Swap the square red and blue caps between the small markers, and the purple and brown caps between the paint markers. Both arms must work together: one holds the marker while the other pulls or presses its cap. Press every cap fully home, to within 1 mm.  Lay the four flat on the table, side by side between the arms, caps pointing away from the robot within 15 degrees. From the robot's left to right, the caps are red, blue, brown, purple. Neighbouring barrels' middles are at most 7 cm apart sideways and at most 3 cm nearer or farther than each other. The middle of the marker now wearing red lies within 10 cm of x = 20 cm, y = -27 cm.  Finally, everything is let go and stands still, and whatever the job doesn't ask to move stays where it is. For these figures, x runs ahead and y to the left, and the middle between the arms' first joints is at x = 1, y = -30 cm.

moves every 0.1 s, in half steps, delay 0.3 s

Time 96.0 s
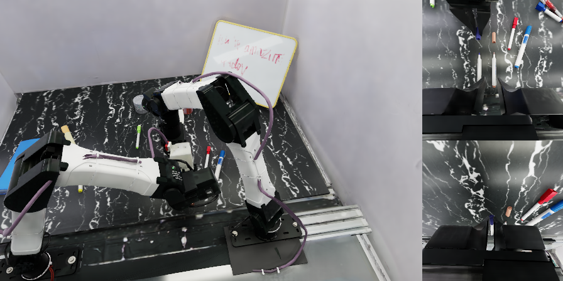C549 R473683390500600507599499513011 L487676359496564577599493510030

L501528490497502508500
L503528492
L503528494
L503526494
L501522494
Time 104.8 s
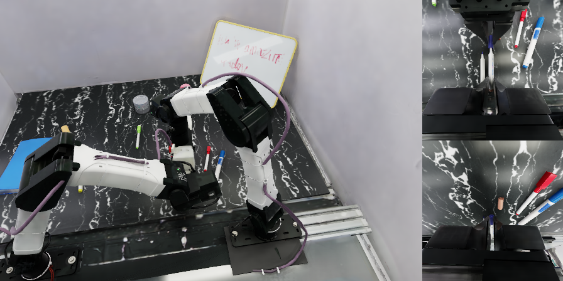C549 R480684383501600507599498512011 L483681359491565575600502510011

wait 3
R499500494 L500498502
R501500490 L498500502
R501500478496500501490 L499500508502500502490
R502500466494500499490 L498498514504500501490
R504500451488500500490 L495498525506500501490
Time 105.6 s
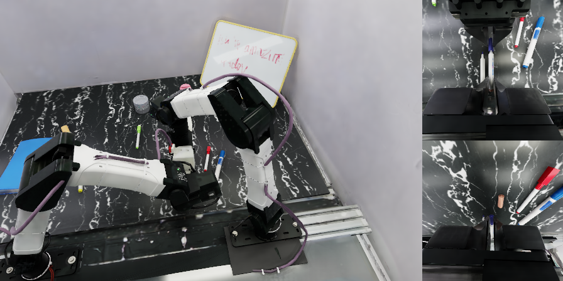C549 R480683382501600508599498512011 L483681359491565575599502510011

R506500439482498498490 L494498533510500503490
R509506428475498497490 L493498541512500500490
R509512418469498496490 L494498547514498500490
R509502418467496496490 L494498547514496498490
R509488418467494496490 L496494547514494496490
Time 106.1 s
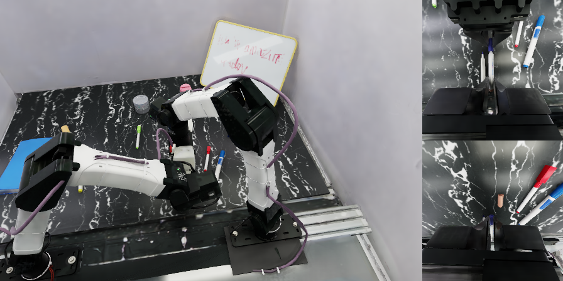C549 R480683382500599513599498511011 L483681359491565575600504508011

R510486420467494496490 L498492549515492494490
R510488420467494496490 L498492549515492492490
R510500420465494497490 L498492549515492492490
R510514422465494497490 L498492549515492492490
R508514422465494497490 L498492547515490492490
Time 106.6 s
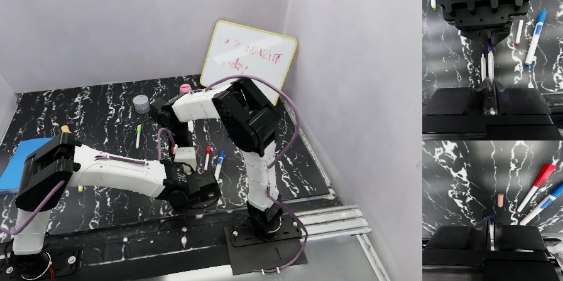C549 R480683381500599515600498510011 L483682359491566575600507505012

R508514422465494497490 L498492547515490492490
R506500425465494497490 L496490549515490494490
R506490425465494497490 L496488549515490492490
R506490425465494497490 L496488549515490492490
R506490425465494497490 L496488545515490494490
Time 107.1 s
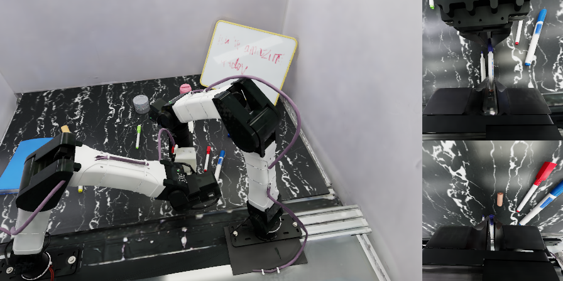C549 R481683381500599515600498509011 L483682359492566575600507505012

R506502425466494498490 L495488541515492494490
R506512425466494498490 L495488541515492494490
R504508439469494498490 L496490531513492494490
R503504449471494498490 L499488522511492494490
R504500457473494497490 L500488516509492493490
R503500463475494497490 L500488512507492493490
R502500469478494499490 L499488508507492493490
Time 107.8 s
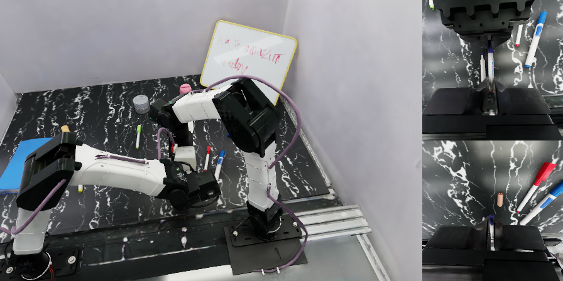C549 R480683381500599515600498509011 L483683360492566575600506506012

R501500476480494499490 L501488504505492495490
R501500480480494499490 L500488500503494496490
R500500486482494498490 L499488496504494497490
R501502492484496498490 L501490494502496498490
R501504490484496498490 L499492492
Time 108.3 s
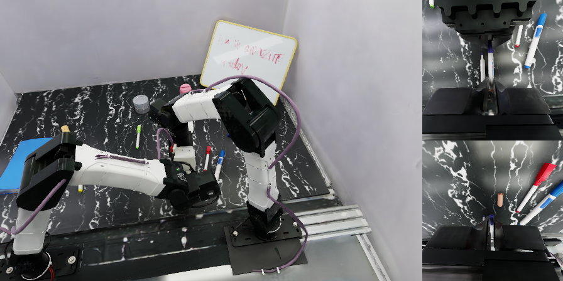C549 R480683381500599515599498510011 L483682360492566575600504508012

R500508488484496498490 L499494492
R500508488486496498490 L499496492
R500508488486496498490 L499496492
R500508488486496498490 L499496492
R500508488486496498490 L501496494
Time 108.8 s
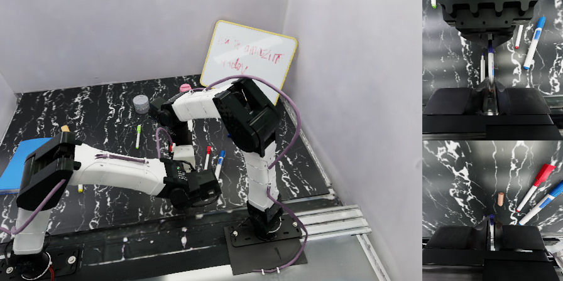C549 R480682382500599515599498511011 L483682360491565575600503509012

R500508488486496498490 L501496494
R505506489490498497490 L502494498
R507506489492498497490 L504494497
R507504491 L504494499
R505504493 L504494501
